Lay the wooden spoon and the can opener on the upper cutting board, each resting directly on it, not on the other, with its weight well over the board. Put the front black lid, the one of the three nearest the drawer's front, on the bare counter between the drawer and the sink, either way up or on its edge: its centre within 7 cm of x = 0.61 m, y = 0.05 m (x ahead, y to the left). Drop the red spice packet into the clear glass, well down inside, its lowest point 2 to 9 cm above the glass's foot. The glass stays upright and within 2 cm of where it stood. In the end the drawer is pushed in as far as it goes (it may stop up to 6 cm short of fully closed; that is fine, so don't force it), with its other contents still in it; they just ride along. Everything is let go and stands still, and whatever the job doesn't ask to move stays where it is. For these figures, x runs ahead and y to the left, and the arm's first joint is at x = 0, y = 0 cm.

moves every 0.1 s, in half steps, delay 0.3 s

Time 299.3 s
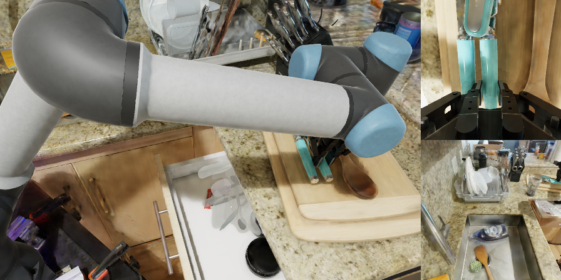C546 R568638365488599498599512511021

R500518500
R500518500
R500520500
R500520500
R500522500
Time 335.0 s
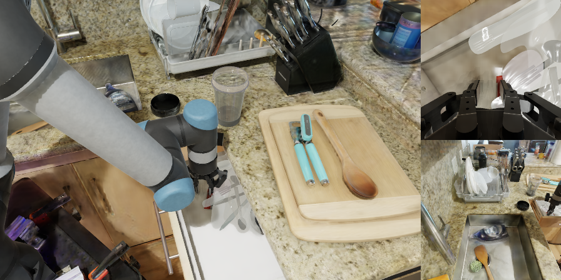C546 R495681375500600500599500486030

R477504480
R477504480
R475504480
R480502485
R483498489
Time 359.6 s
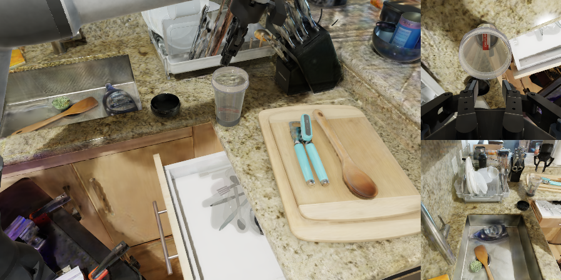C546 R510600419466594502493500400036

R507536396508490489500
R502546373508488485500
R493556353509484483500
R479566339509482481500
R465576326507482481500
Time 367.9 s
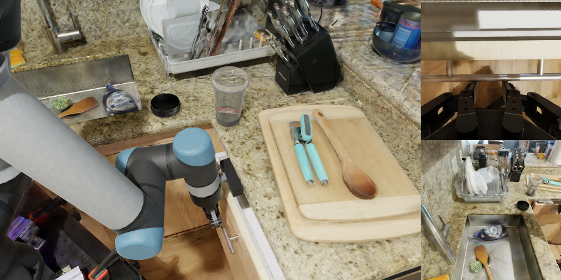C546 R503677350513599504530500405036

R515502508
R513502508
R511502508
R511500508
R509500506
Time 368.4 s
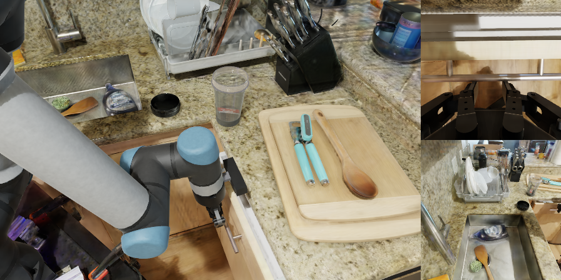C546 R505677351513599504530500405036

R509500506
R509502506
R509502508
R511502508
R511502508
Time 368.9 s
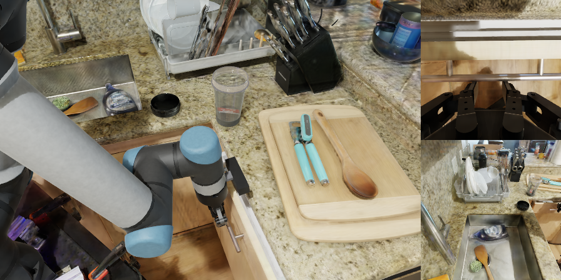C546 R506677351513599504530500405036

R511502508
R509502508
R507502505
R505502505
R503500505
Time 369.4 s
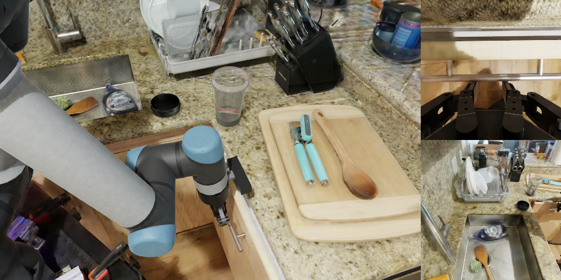C546 R507677351513599504530500405036

R503500505
R503500505
R503500505
R503500505
R503500505
R503500505
R503500505
R503500505
R503498505
R503498505
R503498505
R494494501
R484490497
R477484494
R469480493
R469474491
R469472491
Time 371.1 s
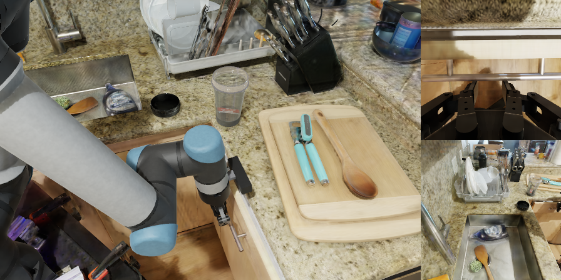C546 R506676351513599504530500405036

R469468491502500500540
R471466491502500500540
R471464491500500500540
R473462492500500500540
R473462492500500500539
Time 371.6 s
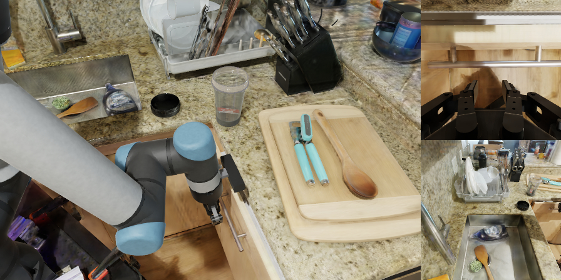C546 R502672350513599504530500405036

R473462490500500500526
R479470493500500500512
R485480494500500500509
R490488496
R494494497
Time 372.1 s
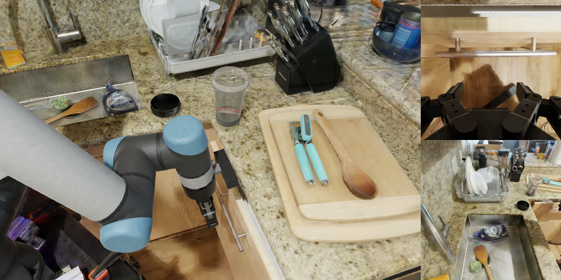C546 R498667349513599504530500405082

R496496499
hold
hold
hold
hold
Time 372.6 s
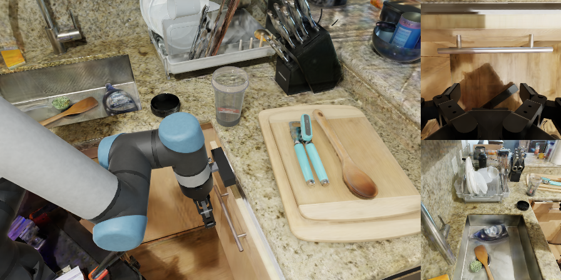C546 R497666349513599504530500405085

hold
hold
hold
hold
hold
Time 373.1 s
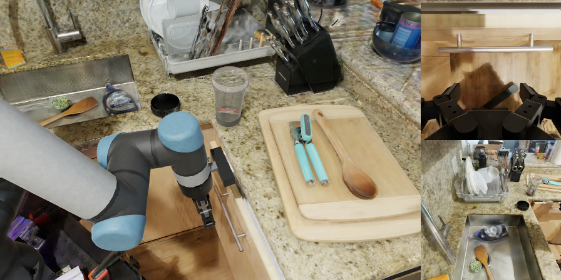C546 R497665349513599504530500405085

hold
hold
hold
hold
hold
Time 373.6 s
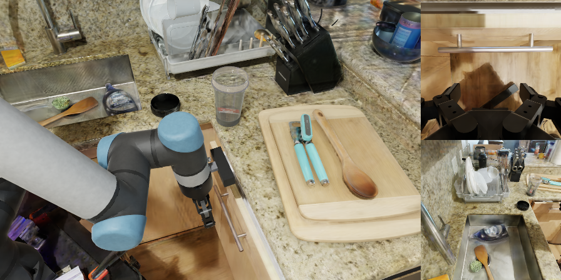C546 R497665349513599504530500405085

hold
hold
hold
hold
hold
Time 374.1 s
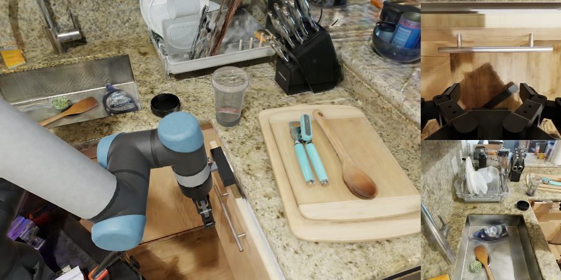C546 R497665349513599504530500405085

done
